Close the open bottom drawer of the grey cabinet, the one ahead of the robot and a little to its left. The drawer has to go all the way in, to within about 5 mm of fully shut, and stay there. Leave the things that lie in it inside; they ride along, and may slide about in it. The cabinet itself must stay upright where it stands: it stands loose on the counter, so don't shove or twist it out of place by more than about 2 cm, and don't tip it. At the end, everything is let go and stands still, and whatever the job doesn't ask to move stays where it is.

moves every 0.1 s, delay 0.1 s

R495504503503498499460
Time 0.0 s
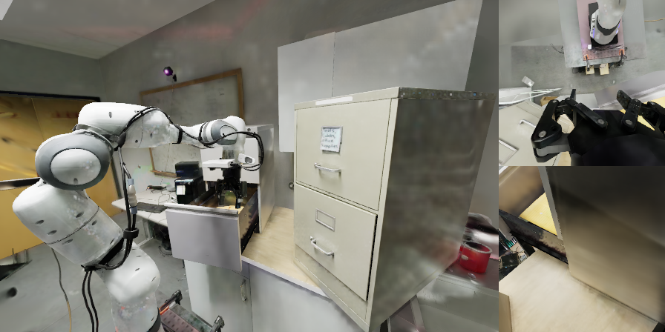C513 R476582417489595472424510564087e400516352

R491509505505496498460
R476521513512491495460
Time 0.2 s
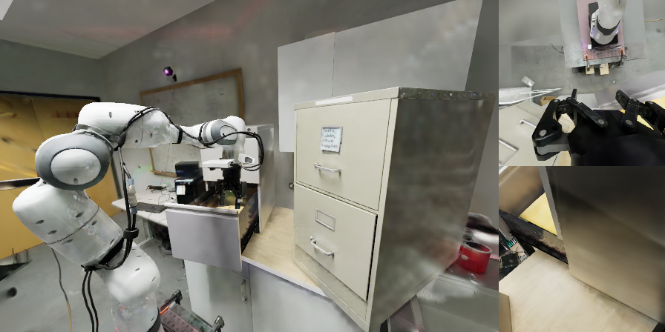C513 R476583417489595472423510564079e400516352

R460531519518486492460
R443541523524482490460
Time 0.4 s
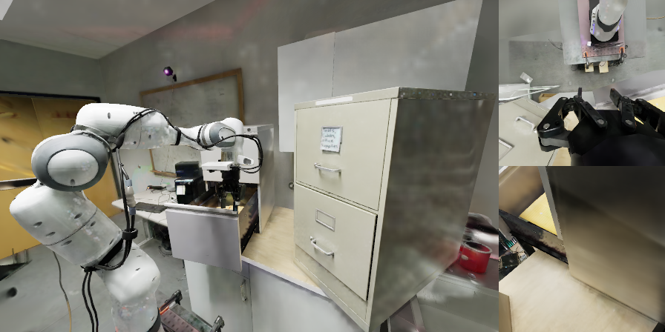C513 R474586420491597476421508561059e399517350

R432547523528479488460
R435548520530479487460
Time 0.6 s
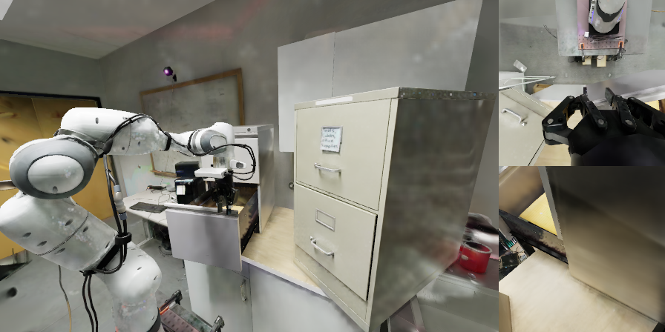C513 R468591425497599486416505554039e394519343

R442548518530479487465
R458540513526482489475
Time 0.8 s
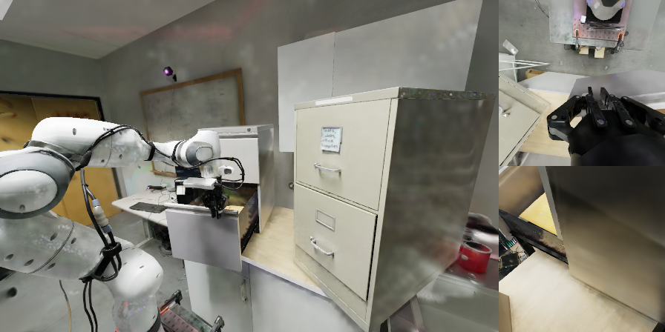C513 R459598430503600499411504546019e388524332

R471533511523484490485
R484522507517489493495
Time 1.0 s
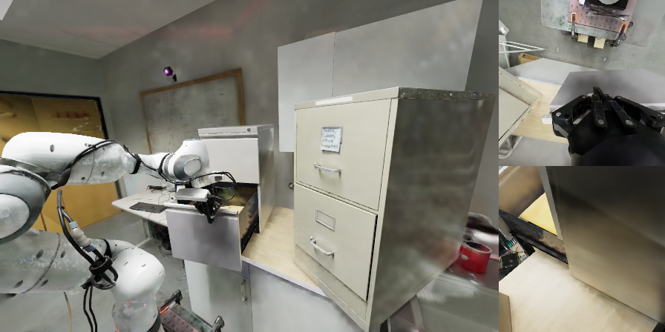C513 R453604432509599511408504538002e384530323

R491514505513492496500
R495506503509495498500
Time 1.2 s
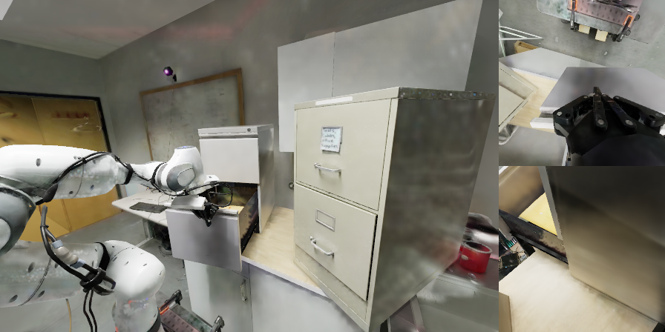C513 R451607433512598519406505533000e382534318

R496502503506497500500
R496500503504498500500
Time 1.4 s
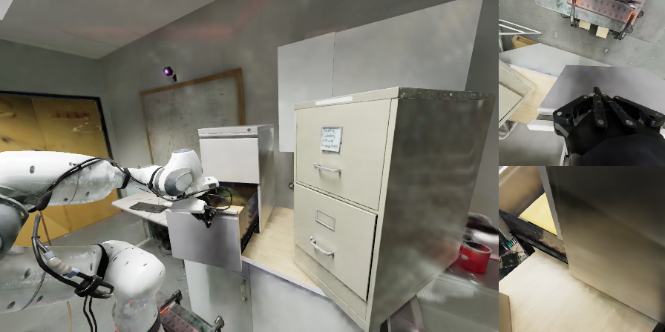C513 R451608433512597522405505532000e382536316

R496500503503498500500
R496500503503498500500
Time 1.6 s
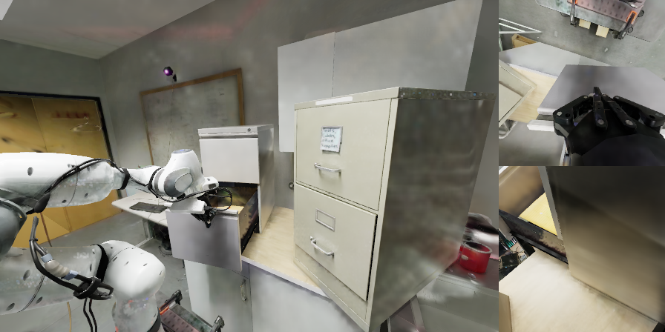C513 R450608433513597523405505532000e381536315

R497500502503499501500
R498500501
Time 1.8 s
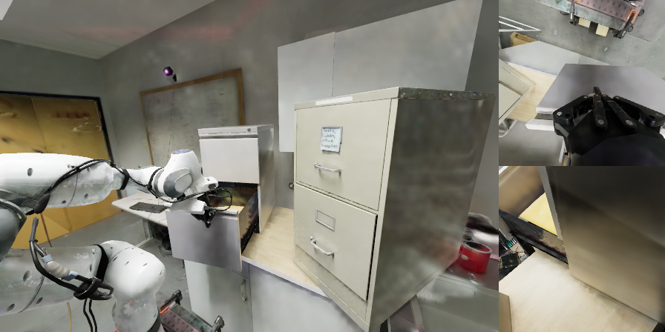C513 R450608434512596524405504531000e381536315

hold
hold
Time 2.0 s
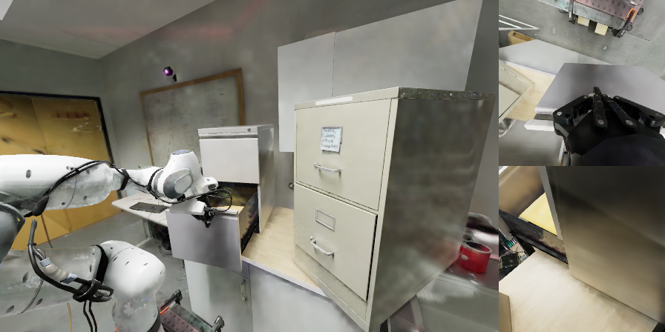C513 R450608434512596525405503531000e382537314

hold
hold
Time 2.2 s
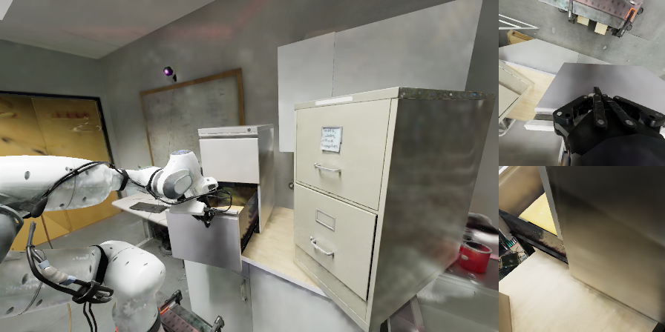C513 R450608434512596526405503531000e381537314

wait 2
R502501506
R504503512
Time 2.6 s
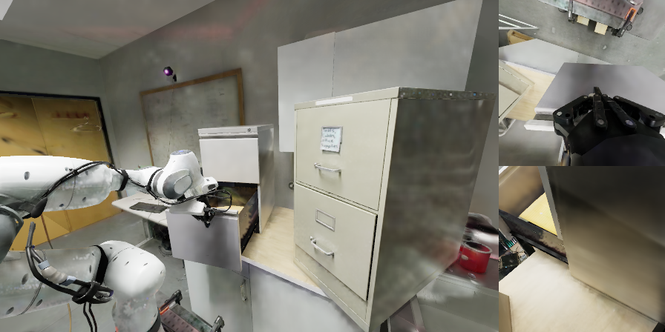C513 R450608434512596526405503531000e381537314

R506504517
R508505521
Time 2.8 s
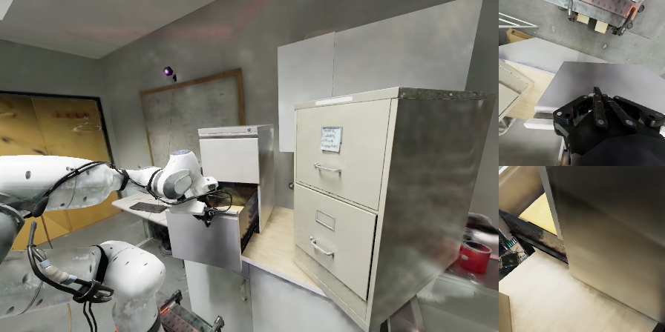C513 R450608435512596527405503530000e382537314

R511503530500500500500
R513501538500500499500
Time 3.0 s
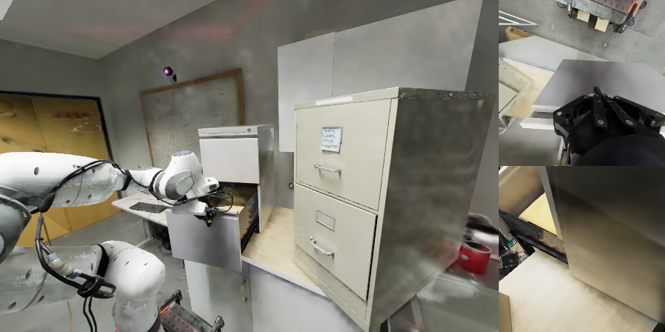C513 R451609438512595528405503530000e383535316

R518499553502500499500
R523498569504501498500
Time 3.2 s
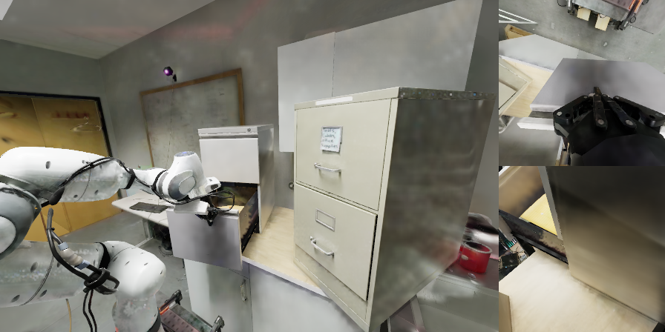C513 R452610441512595528405503530000e385532319

R527498582505501497500
R530497590506501497500
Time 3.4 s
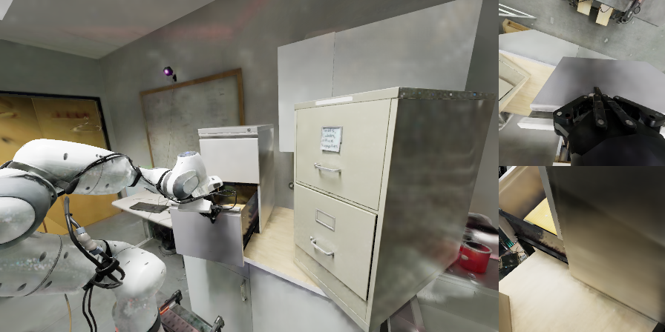C513 R454610447513594531405504529000e389527325

R531497594506501497500
R531497596506501498500
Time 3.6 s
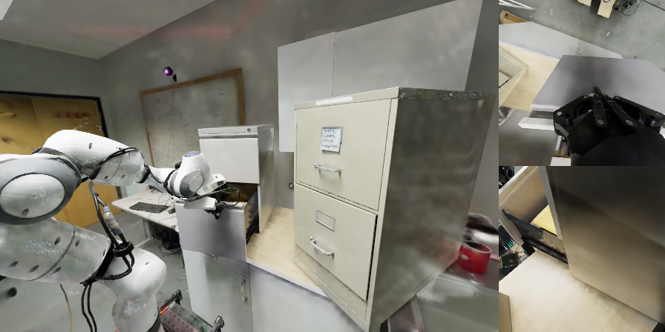C513 R457610457514593534405504529000e394522333

R532497597507501498500
R532497598507502497500
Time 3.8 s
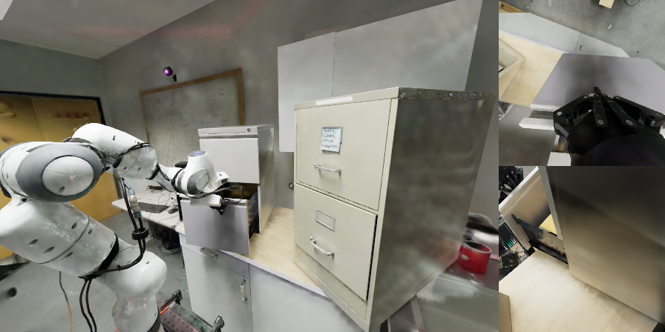C513 R461610468515592536405504529000e399518343

R532497598508502497500
R531496598508501497500
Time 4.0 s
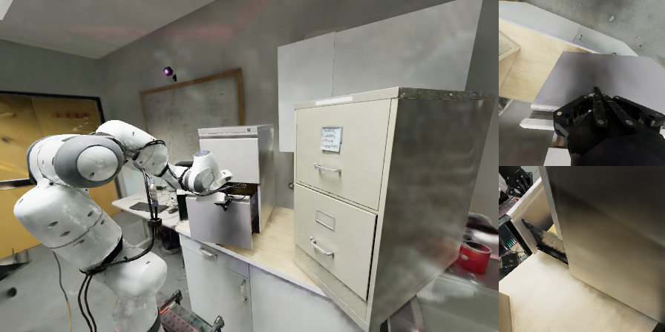C513 R465610478517590539405505530000e404516353

R531496597508501497500
R530496597508501497500
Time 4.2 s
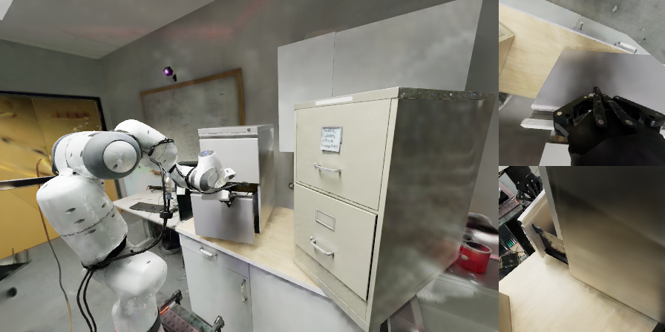C513 R468610489518589542405505530000e408515363

R528496590507501498500
R526496584507501498500
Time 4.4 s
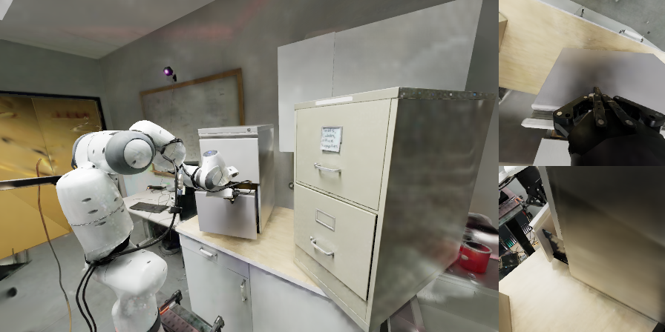C513 R472610500519587545405506530000e412516372

R521496571505501499500
R517496559504501500500
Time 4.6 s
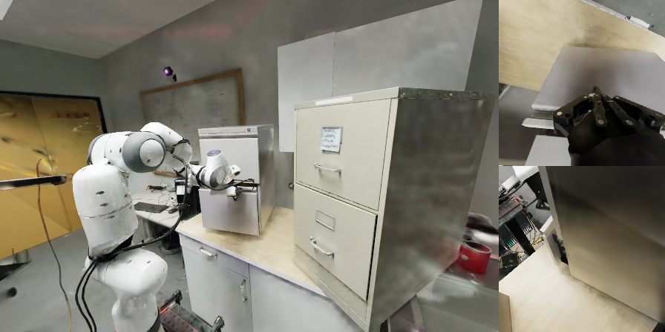C513 R475610509520586547405506530000e415517380

R512497546
R509497536
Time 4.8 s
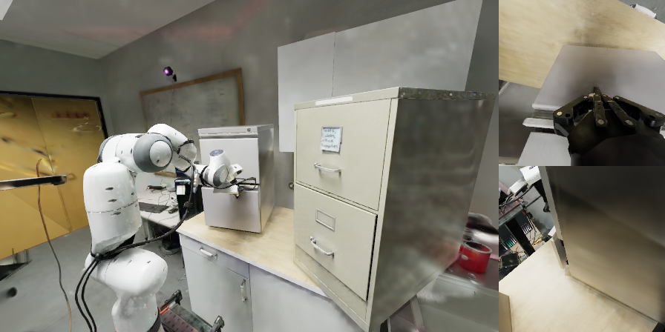C513 R477610515520585548405506530000e417518385

R507498530
R505498526
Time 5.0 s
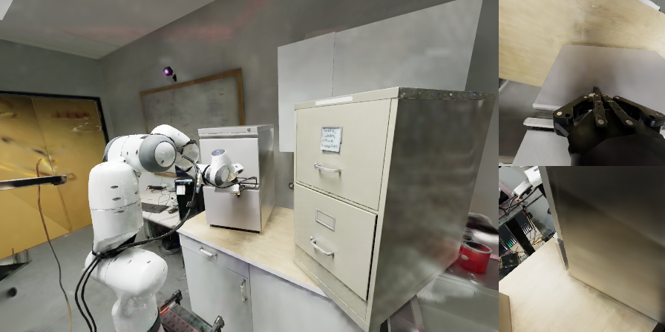C513 R478610519521585549405506530000e418519388

R505498525
R504498524
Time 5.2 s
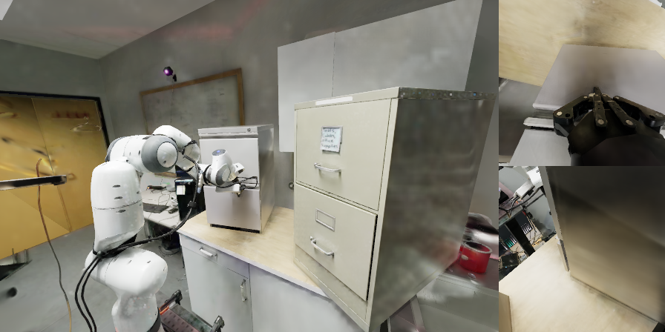C513 R479610521521585549405506530000e419520389

R503498522
R503498519
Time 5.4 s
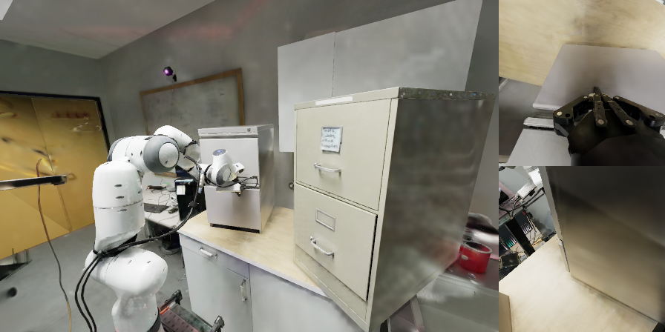C513 R480610522521585549405506530000e419520390

R502498516
R502498516
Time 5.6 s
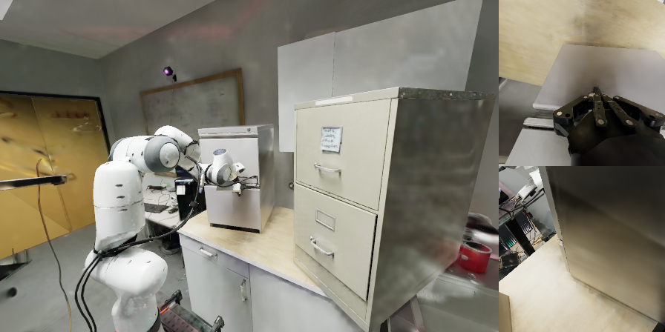C513 R480610522520585549405506530000e419521391

R502498516
R502498516
R502498516
R502498516
R499498508501501500540
